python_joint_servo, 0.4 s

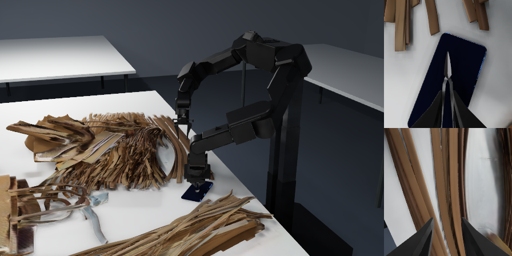R joints -49 44 79 -101 -54 13 60, 372 -138 87, 12 27 -96, 95 -32 3, 38. L joints 59 -38 -81 58 -16 -69 30, 444 257 42, -17 -47 -87, -94 35 0, 14. Camera 982 1691 839, -32 -88 -34, -94 34 0
right.servo_j([-0.859, 0.773, 1.381, -1.767, -0.938, 0.222, 1.055])
right.gripper.move(0.038)
left.servo_j([1.036, -0.658, -1.405, 1.004, -0.271, -1.202, 0.519])
left.gripper.move(0.014)

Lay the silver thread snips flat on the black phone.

right.servo_j([-0.898, 0.838, 1.387, -1.690, -0.945, 0.432, 1.088])
right.gripper.move(0.032)
left.servo_j([1.021, -0.641, -1.424, 0.981, -0.291, -1.184, 0.537])
left.gripper.move(0.000)
